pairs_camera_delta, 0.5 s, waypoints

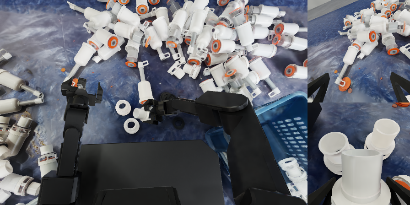R -51 59 896, -83 21 51, -9 -96 25, 80. L -278 -83 702, -6 -79 61, 94 16 30, 99. Camera 955, 5 -26 -96

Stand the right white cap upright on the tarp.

R: position x=+23 y=+5 z=+27 rotation rx=+0.0 ry=+0.8 rz=+0.1 grip=-3
